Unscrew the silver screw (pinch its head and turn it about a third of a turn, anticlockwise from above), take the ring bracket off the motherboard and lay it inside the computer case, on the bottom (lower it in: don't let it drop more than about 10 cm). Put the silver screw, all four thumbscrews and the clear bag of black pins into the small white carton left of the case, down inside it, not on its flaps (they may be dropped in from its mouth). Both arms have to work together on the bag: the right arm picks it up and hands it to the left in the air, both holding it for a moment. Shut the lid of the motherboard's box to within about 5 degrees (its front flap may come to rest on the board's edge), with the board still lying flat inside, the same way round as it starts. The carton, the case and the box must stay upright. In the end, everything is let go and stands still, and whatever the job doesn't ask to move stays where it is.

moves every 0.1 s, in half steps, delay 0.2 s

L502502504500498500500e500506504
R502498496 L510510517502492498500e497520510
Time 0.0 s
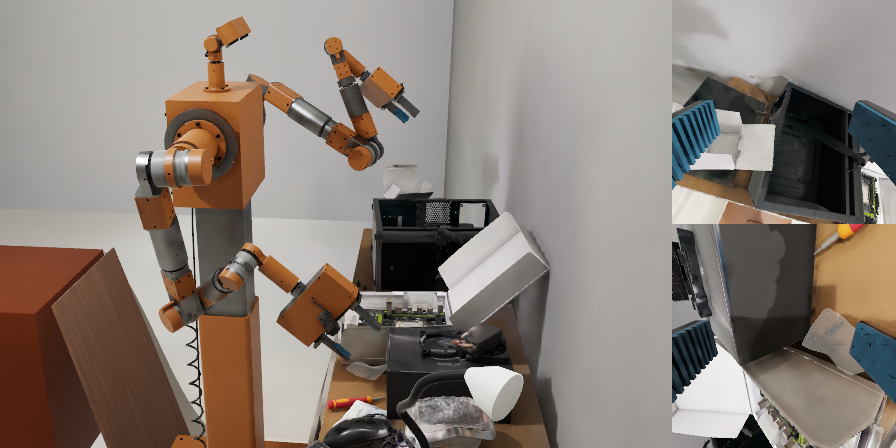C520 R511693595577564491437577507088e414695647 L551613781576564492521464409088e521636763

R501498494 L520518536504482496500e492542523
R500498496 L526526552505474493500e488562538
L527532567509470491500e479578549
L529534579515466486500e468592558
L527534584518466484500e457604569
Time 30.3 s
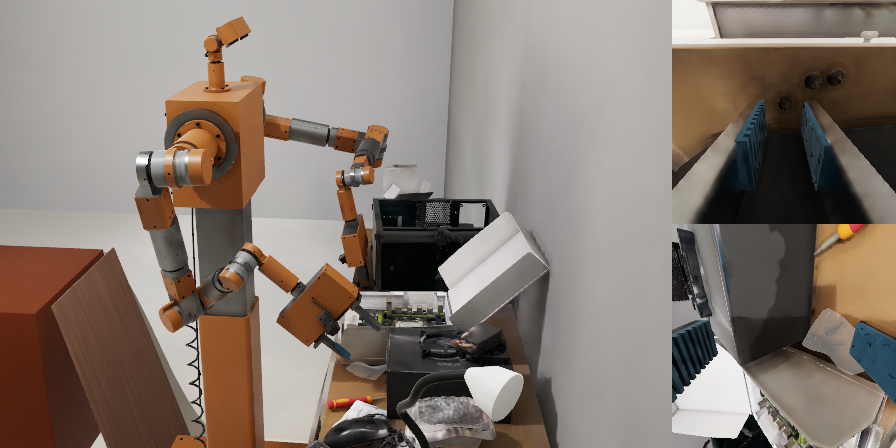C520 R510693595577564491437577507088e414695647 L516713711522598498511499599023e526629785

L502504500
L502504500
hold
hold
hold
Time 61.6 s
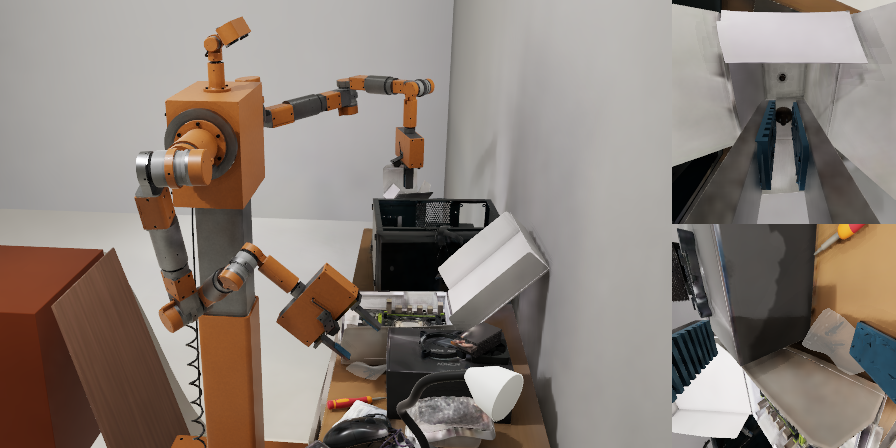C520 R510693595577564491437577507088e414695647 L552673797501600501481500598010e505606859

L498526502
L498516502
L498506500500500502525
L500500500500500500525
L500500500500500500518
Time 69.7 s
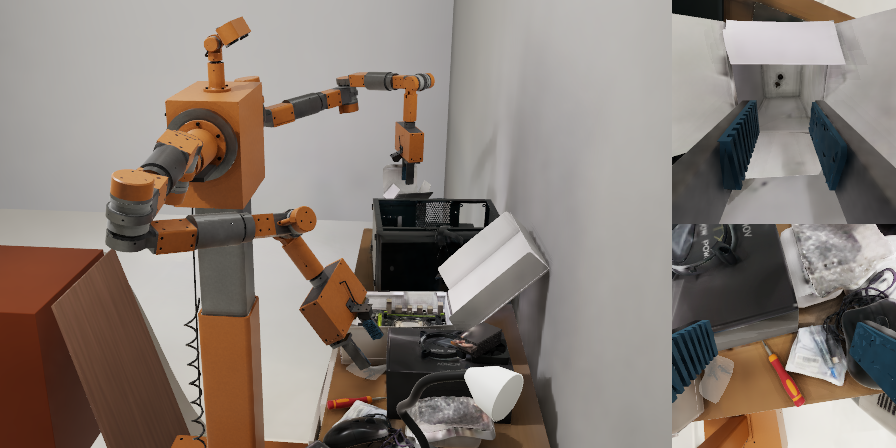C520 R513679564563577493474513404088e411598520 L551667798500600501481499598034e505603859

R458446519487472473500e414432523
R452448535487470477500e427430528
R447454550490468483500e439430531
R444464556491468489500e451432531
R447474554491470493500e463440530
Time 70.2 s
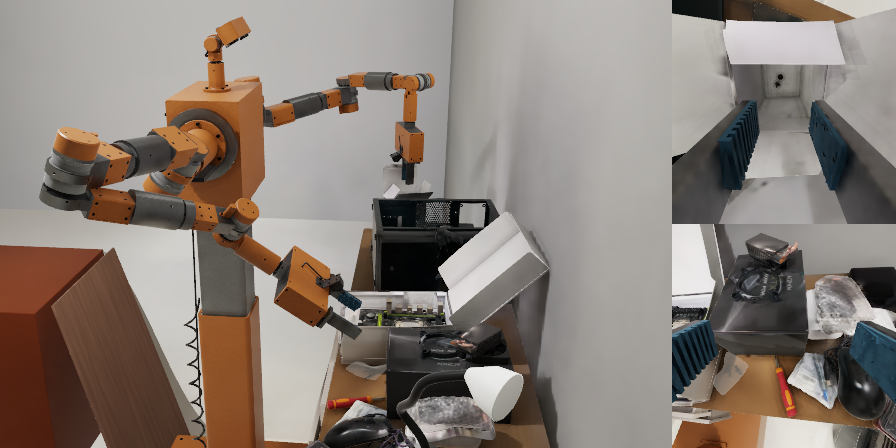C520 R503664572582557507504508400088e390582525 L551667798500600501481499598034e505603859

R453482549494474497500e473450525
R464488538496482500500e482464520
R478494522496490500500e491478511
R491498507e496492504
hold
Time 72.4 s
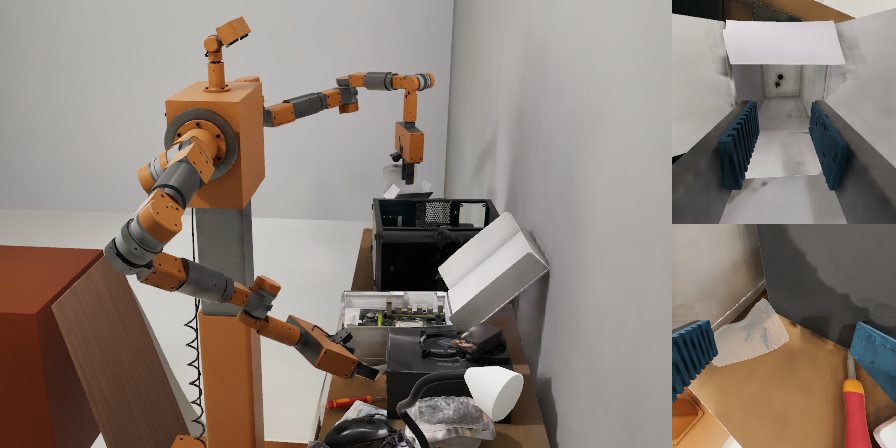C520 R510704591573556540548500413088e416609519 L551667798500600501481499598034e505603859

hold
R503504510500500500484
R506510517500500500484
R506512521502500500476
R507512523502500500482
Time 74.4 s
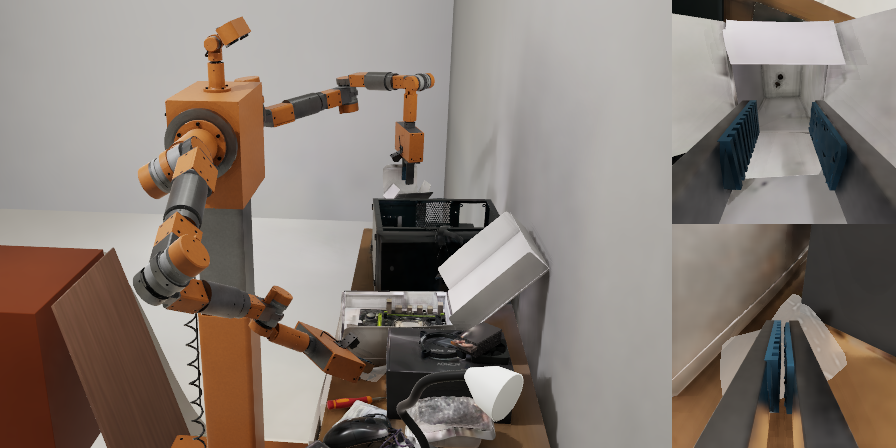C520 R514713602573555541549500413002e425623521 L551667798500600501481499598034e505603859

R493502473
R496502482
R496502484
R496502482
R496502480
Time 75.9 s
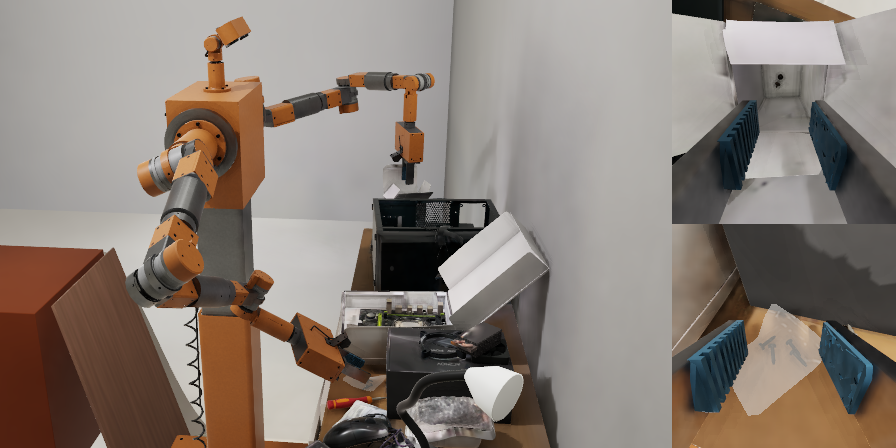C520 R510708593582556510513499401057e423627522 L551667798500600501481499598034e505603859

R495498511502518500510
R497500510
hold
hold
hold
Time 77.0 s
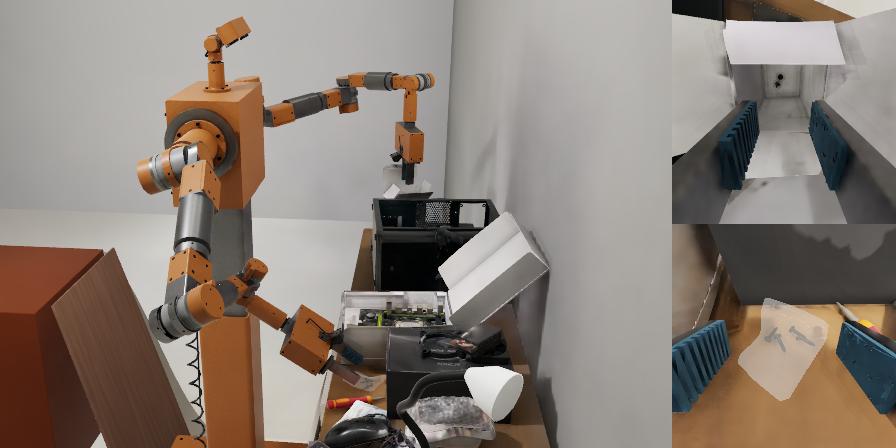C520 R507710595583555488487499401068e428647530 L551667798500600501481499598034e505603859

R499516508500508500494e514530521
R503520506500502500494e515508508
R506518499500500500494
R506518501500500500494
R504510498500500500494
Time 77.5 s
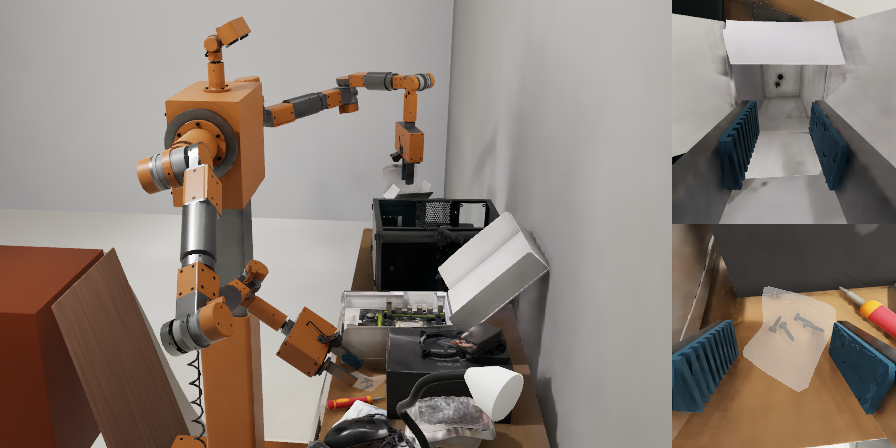C520 R507713596583553483480500402058e430655535 L551667798500600501481499598034e505603859

R500504500500500500494
R500502500498500500494
R500502500500500500494
R500500498500500500494
R500500498500500500494
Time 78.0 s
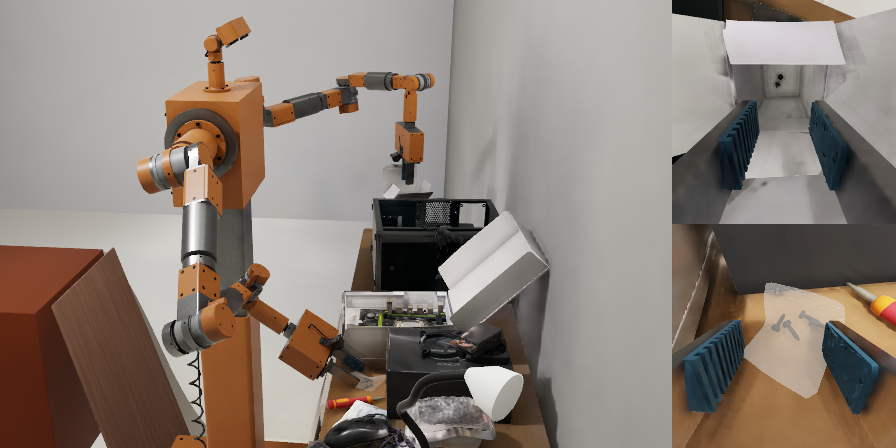C520 R508714597583553483480500402048e431656535 L551667798500600501481499598034e505603859

R500500500500500500494
R500500500500500500494
R500500500500500500494
R500500500500500500494
R500500500500500500494
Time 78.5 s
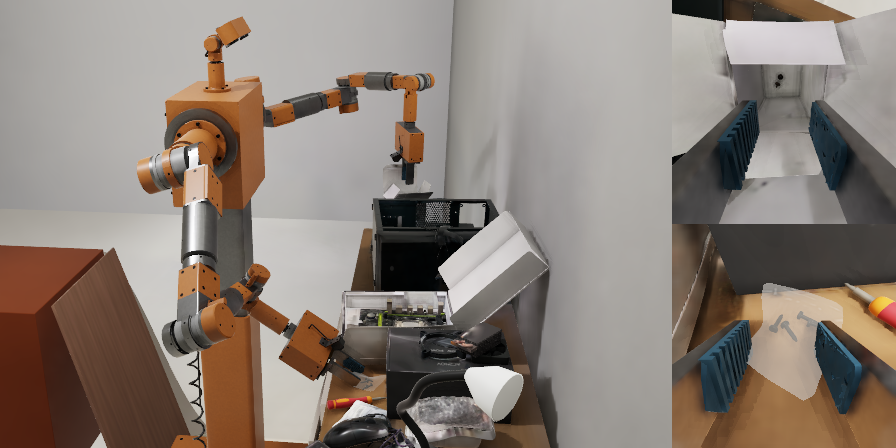C520 R508714596583552483480500402039e431656535 L551667798500600501481499598034e505603859

R500500500500500500494
R500500500500500500494
R500500500500500500494
R500500500500500500494
R500500500500500500494
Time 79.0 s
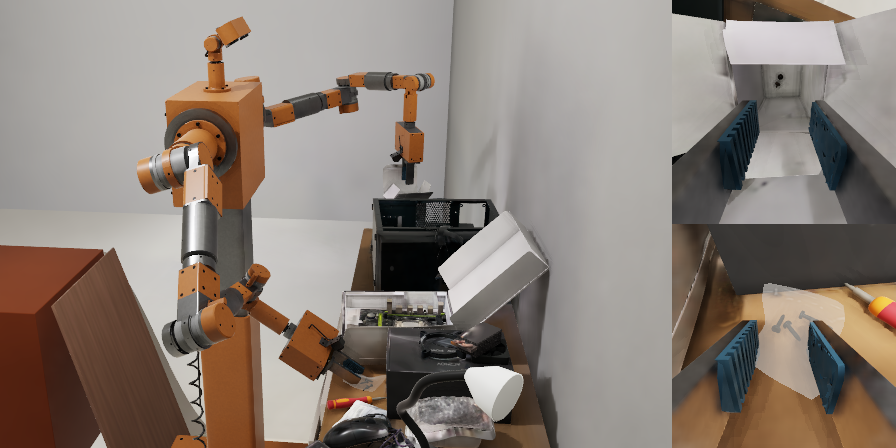C520 R508714596583552483479500402030e431656535 L551667798500600501481499598034e505603859

R500500500500500500495
R500500500500500500507
R496490500
R492480501
R492476503
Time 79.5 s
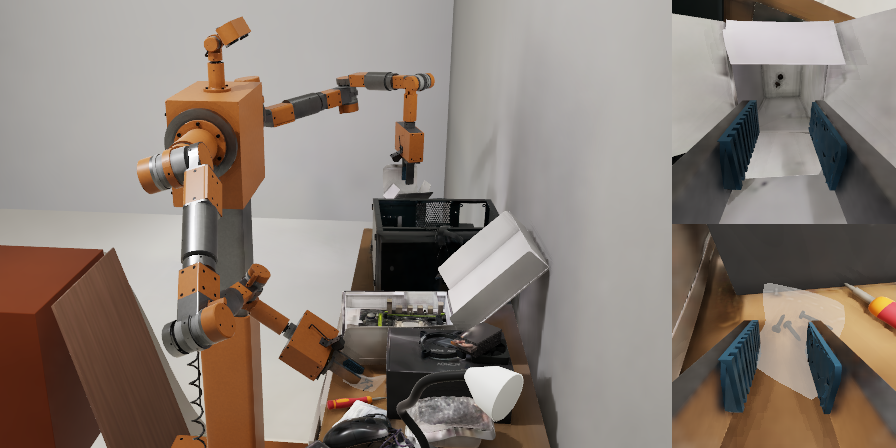C520 R508714597583553483480501402029e431656535 L551667798500600501481499598034e505603859

R494476503
R492476503
R492476501
R496486500e514490497
R500496500e514494498
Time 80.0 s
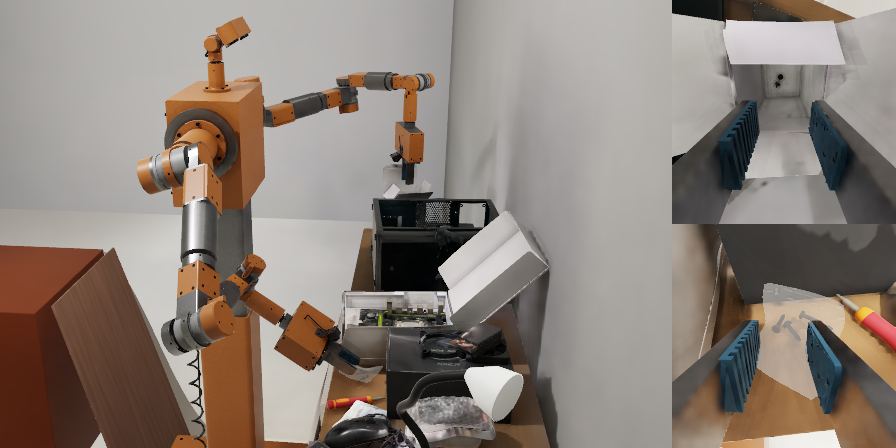C520 R506708597583553483480501402029e431654534 L551667798500600501481499598034e505603859

hold
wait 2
Re502500500
R502502496496500504500e504496500
R503504490493498509500e508490497
R505504487491496511500e511484493
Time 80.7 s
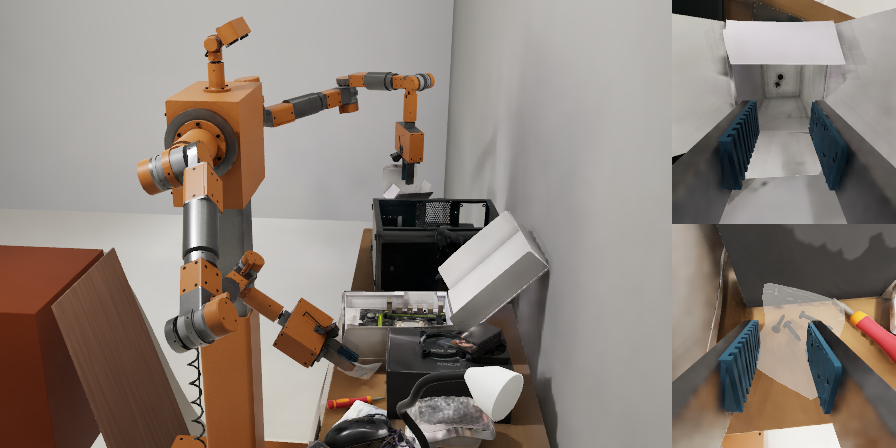C520 R505708597582555483480499402029e433652534 L551667798500600501481499598034e505603859

R504504483487494513500e513480493
R504504479486494516500e515476490
R502502478484492520500e517472490
R501500476482490522500e519468488
R499496476484490524500e519466488
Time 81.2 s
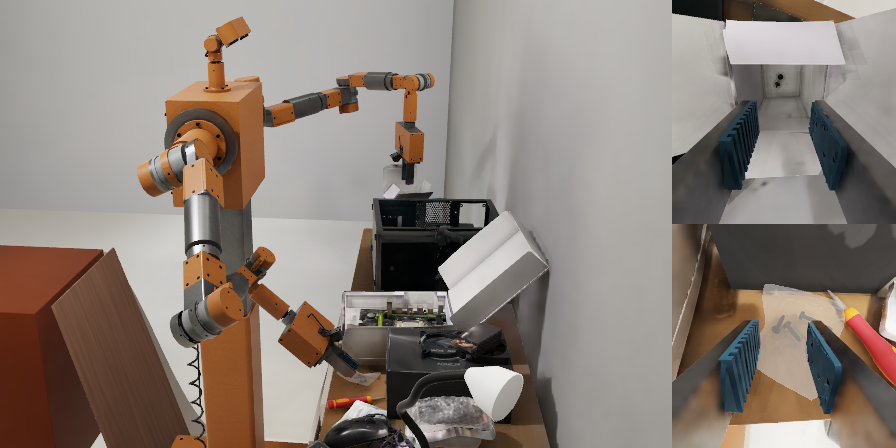C520 R505710593574564481487485402029e436647532 L551667798500600501481499598034e505603859

R498492478485488526500e517464488
R496488480485486526500e517460488
R490484485487484526500e517458488
R487478487489482527500e513456487
R485474492491480527500e509456487
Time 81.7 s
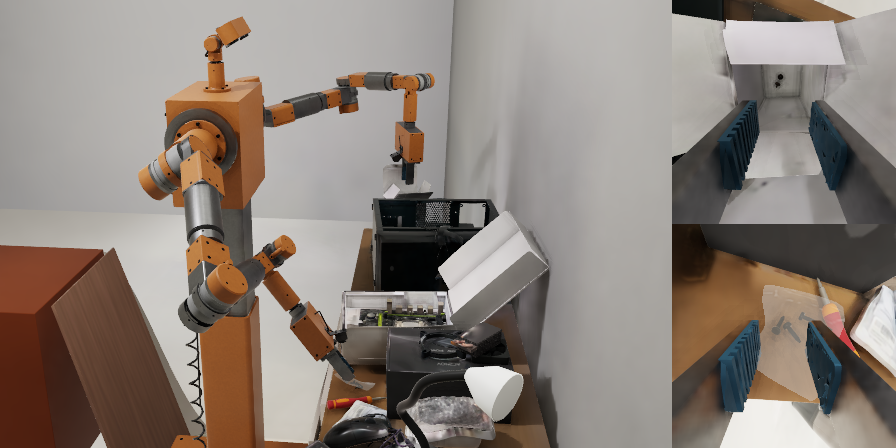C520 R502709588558578479506470405029e441638529 L551667798500600501481499598034e505603859

R483468496493480527500e509456489
R480466500495478527500e507456489
R481462506499476524500e503456490
R477458511500476522500e501458490
R475456513502476520500e499462492
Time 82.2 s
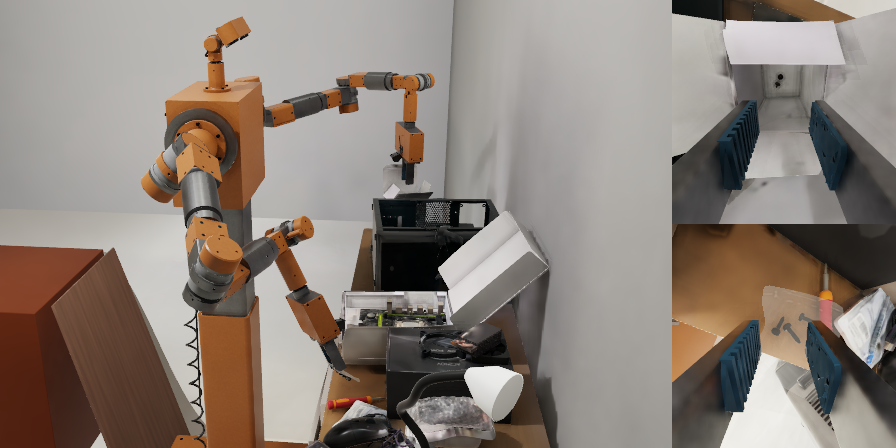C520 R496702588539591485534471411029e443627526 L551667798500600501481499598034e505603859

R475458515502476518500e499464492
R475458515504478516500e499468494
R478458516505480513500e495470494
R479462514505482512500e495474494
R481466514505484510500e498480496
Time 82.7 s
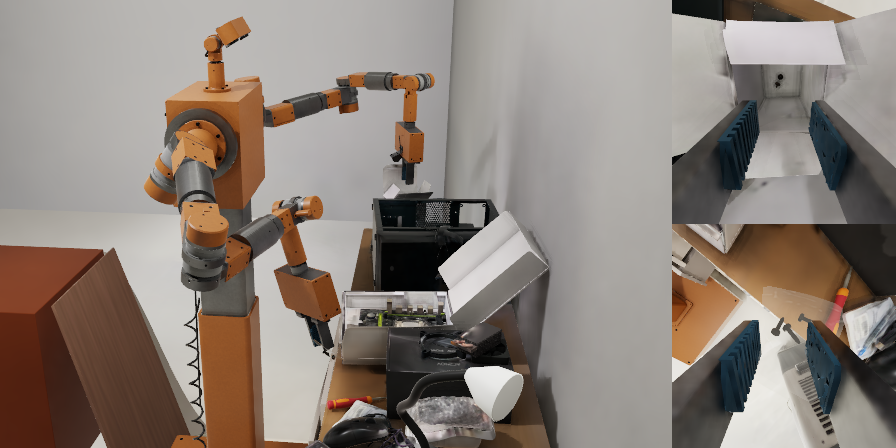C520 R488691593525597496557482420029e442618524 L551667798500600501481499598034e505603859

R485472512503486508500e498484498
R491480509502490504500e500488498
R494488505e498492498
R498496500e498496498
hold
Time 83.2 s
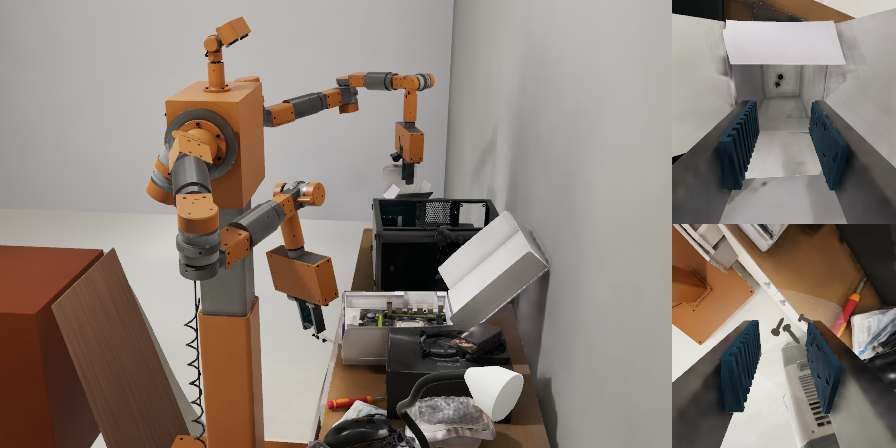C520 R485685595519598501566488426029e442614523 L551667798500600501481499598034e505603859

hold
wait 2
R500500502500498502500e500500500
R499502510502494504500e504502502
R498504520507488507500e508504503
R497504530509482511500e513508505
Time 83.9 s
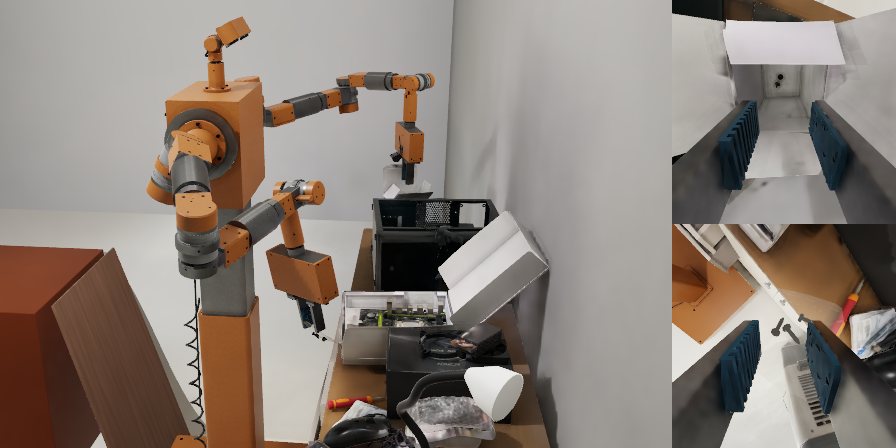C520 R485684596519598501567488427029e442614523 L551667798500600501481499598034e505603859

R498504540511480511500e521510508
R499502550515476512500e525512509
R498500559520470514500e527512511
R501496566524468514500e530514513
R504490572528466513500e534516514
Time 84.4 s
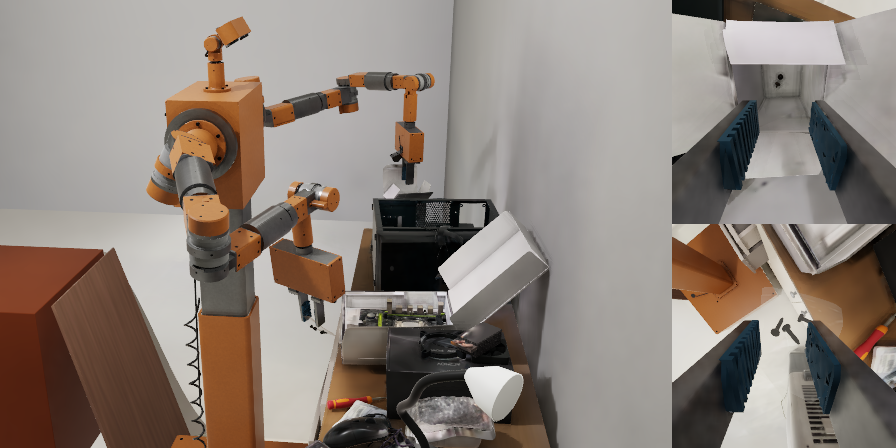C520 R484685608506598517582505443029e447616525 L551667798500600501481499598034e505603859

R506484578529466511500e536518518
R511478581533466508500e538518520
R515470585537466506500e539518522
R521464584538468502500e539518522
R527458584542470499500e539518524
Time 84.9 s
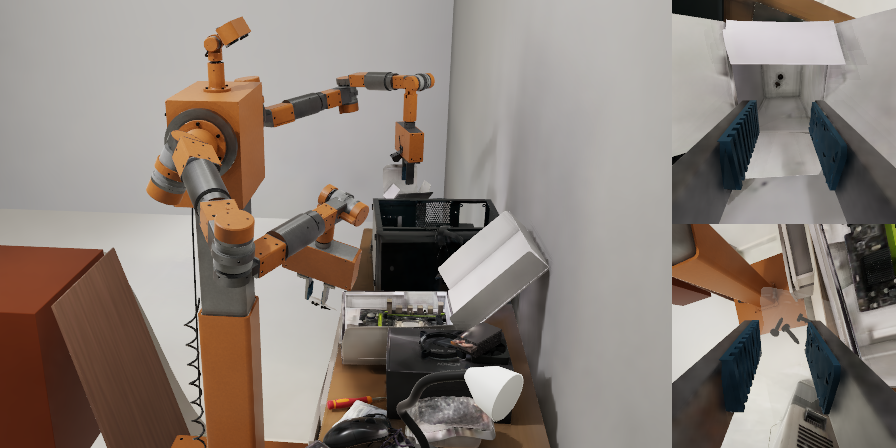C520 R486680629487589544594525477029e456620530 L551667798500600501481499598034e505603859

R533452583544472497500e539518526
R539448578544476493500e539518528
R544446576541480492500e539516528
R550444569541484490500e537516530
R553446565541486488500e535516528
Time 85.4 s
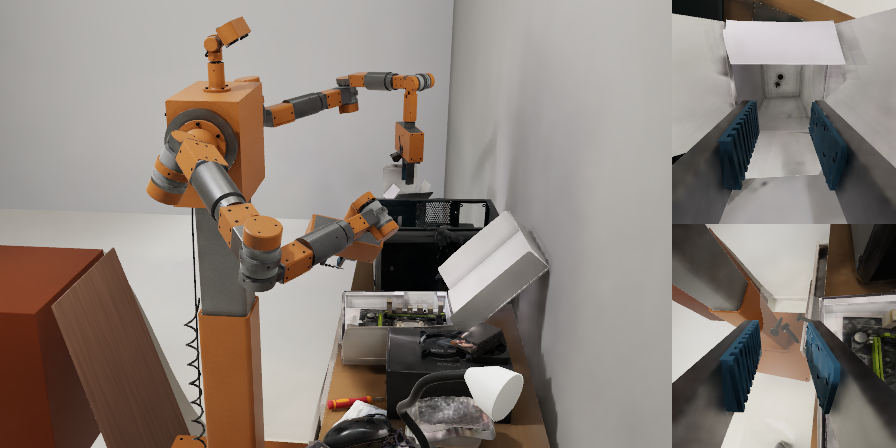C520 R495667650476566571597523511029e465625536 L551667798500600501481499598034e505603859

R556446556539490488500e531514529
R558450550535494486500e529514527
R557454544533498486500e525512523
R554458536529500487500e522510522
R549464529525502487500e520508520
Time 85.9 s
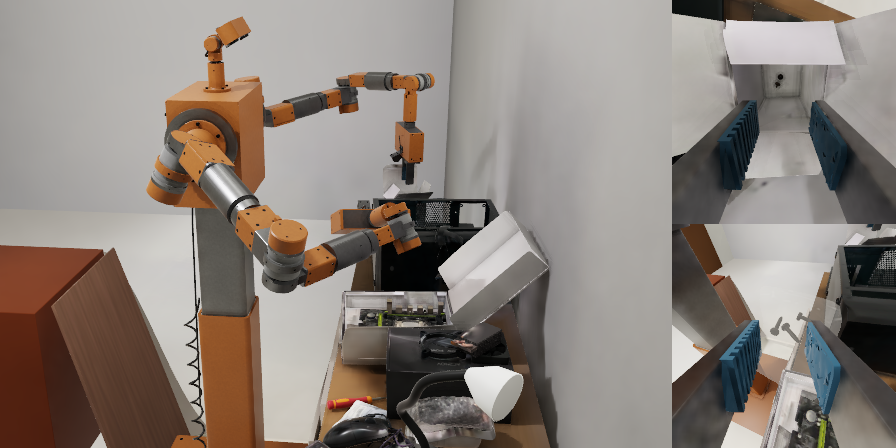C520 R510652665477541588597504524029e473629543 L551667798500600501481499598034e505603859

R543470524521502490500e518506518
R534478518515502492500e516506516
R528484513509502493500e511504513
R515490508506500495500e507502507
R504494504e504502504
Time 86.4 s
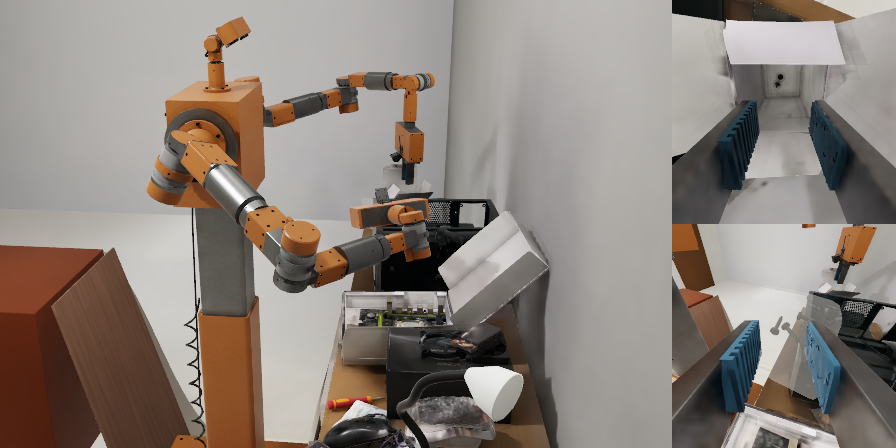C520 R521645670482527594597491521029e477630547 L551667798500600501481499598034e505603859

hold
hold
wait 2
L497498474492504499500e502502498
L490490407473514495500e505508493
L472474336455524493500e513516487
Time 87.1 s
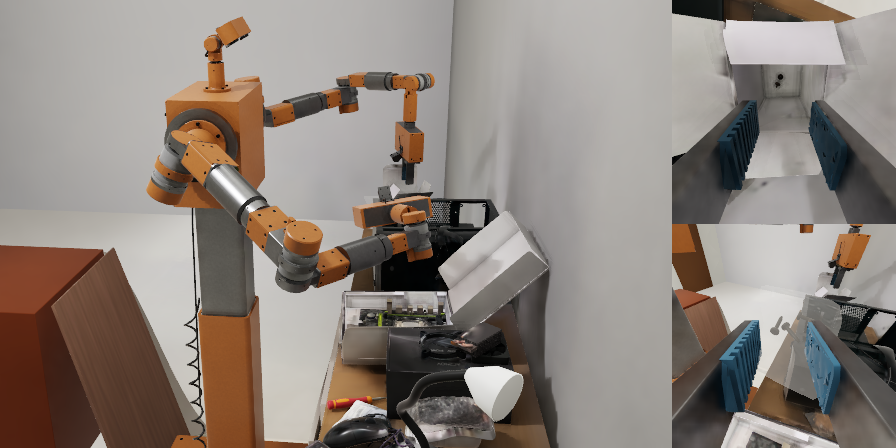C520 R521645671482526595597490521029e478631547 L552667796501600498482502598034e506604859

L448452296443530492500e516522480
L430434298439530495500e514524482
L428432337447524498500e512520485
L449452401466514500500e507514489
L478482464488506501500e504506496
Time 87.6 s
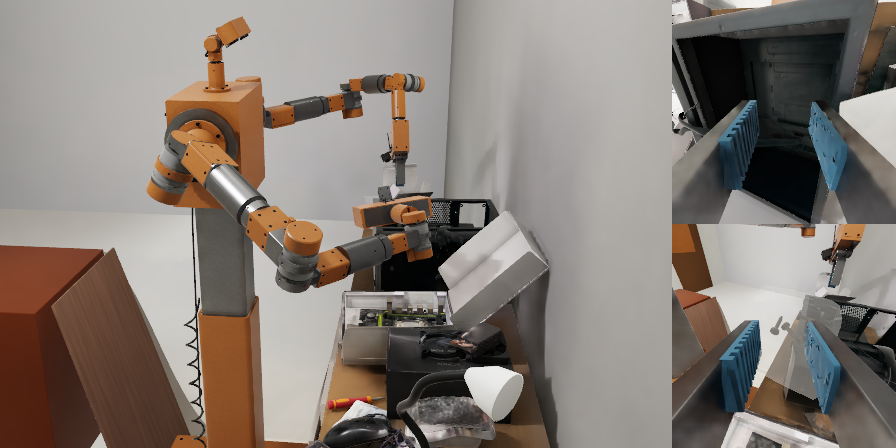C520 R521645671482526595597490521029e478631547 L539653749501587451506549587034e508608855

L495498494
hold
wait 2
L499500488496500500500e502504498
L494502458488504499500e507514489
L486502423480506500500e516528476
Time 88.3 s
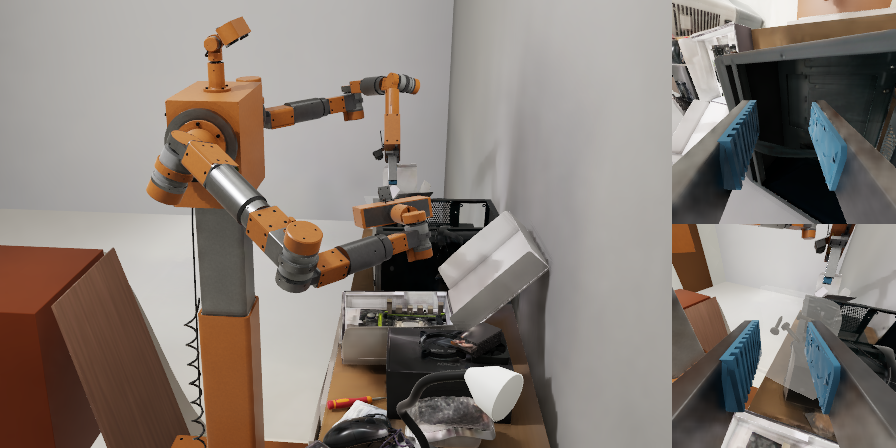C520 R521645671482526595597490521029e478631547 L536651743499584445508555583034e510611853

L476500392470508503500e522540463
L470496372462510506500e523552455
L465490365458508506500e523560449
L461482365457506509500e518564446
L463474377457502511500e514566446
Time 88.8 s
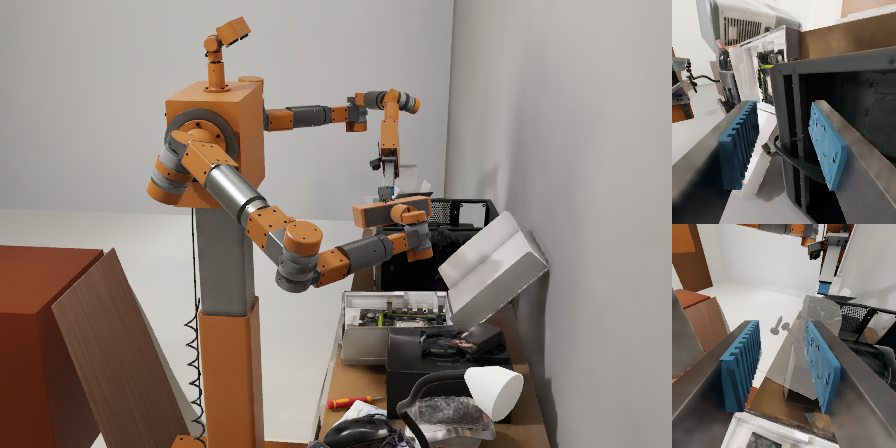C520 R521645671482526595597490521029e478631547 L530649714493563423511577562034e514620845

L466472393461500510500e509562451
L472472412467498510500e505554455
L481476438475498509500e502544466
L488486465485498506500e500526480
L493498487e499510492
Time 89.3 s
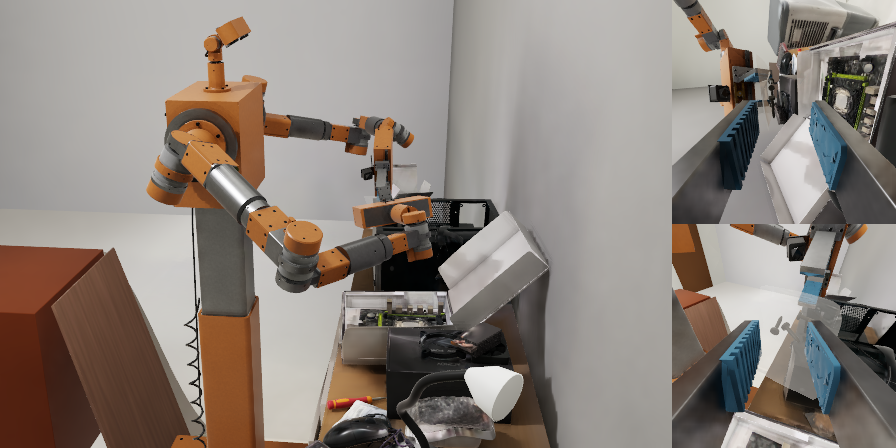C520 R521645671482526595597490521029e478631547 L523641688489533406505594533034e517633834

hold
hold
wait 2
L499504492
L498508482
L498508478
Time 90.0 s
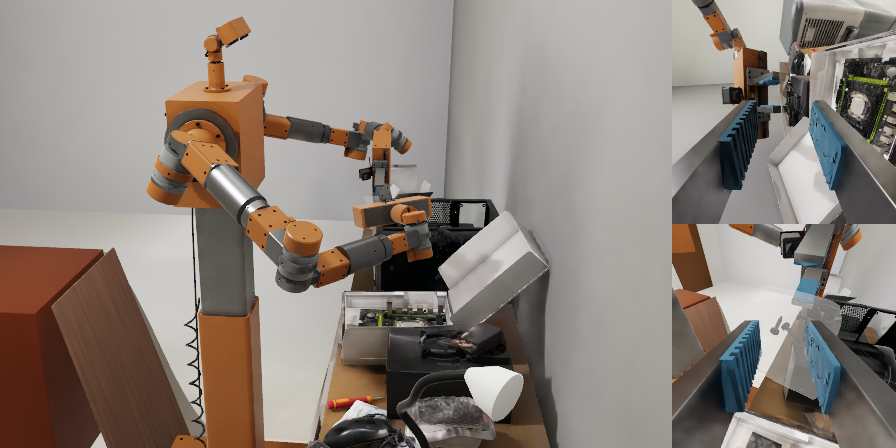C520 R521645671482526595597490521029e478631547 L523641686490531405504595530034e517636831

L498508478
L498504486
L497504488
L498508484
L498506486
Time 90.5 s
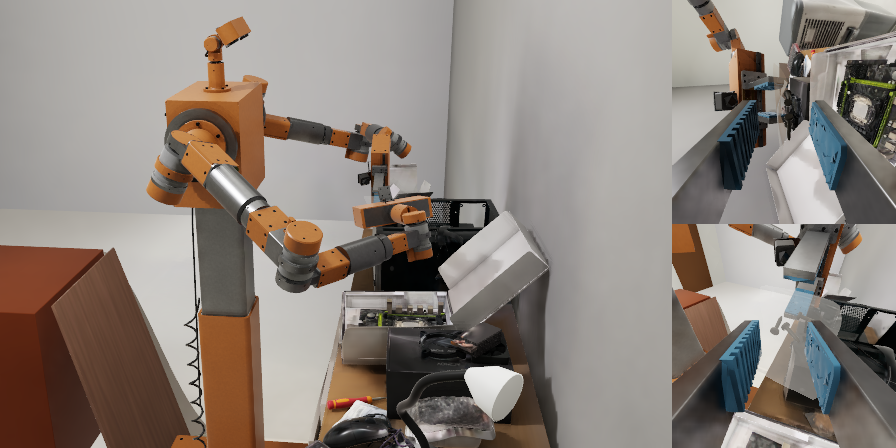C520 R521645671482526595597490521029e478631547 L522643681490530405503595530034e518637827

L497504488
L497506486
L498506486
L499504490
L500502496500500500466
